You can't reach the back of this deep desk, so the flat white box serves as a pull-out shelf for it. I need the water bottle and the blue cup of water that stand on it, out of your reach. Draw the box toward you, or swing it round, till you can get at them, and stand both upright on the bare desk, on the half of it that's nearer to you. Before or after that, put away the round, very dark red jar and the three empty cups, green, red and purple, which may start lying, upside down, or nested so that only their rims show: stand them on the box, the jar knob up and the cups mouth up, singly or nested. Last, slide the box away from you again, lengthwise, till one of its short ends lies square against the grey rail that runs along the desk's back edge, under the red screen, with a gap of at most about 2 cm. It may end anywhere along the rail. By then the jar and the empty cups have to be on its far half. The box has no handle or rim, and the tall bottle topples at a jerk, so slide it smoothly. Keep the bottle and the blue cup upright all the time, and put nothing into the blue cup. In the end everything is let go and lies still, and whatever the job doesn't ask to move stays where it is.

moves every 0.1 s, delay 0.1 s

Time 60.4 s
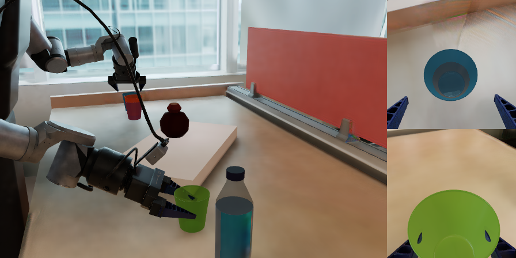C518 R503607429594535497496500400071e394541398 L424594677496571571600500505103e369542599

R500487499
R500487499
R500490499
R500493499
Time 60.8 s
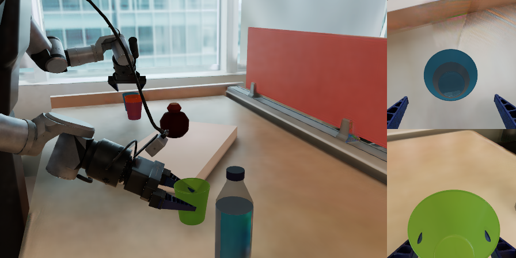C518 R503602429594535497496500400071e394539396 L424594677496571571600500505103e369542599

R499497499
hold
hold
hold
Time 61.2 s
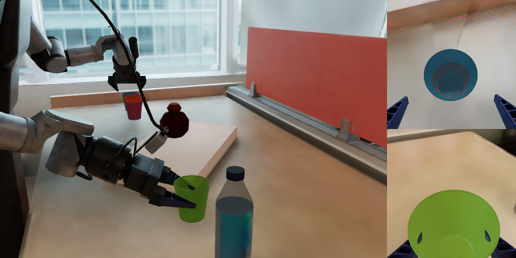C518 R502601429594535497496500400071e395538395 L424594677496571571600500505103e369542599

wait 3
R503499504500499499490e501502502
R511497516502496497490e505506506
R521493534504492495490e511510511
R529490551505488494490e517513517
R533487566506484493490e523516522
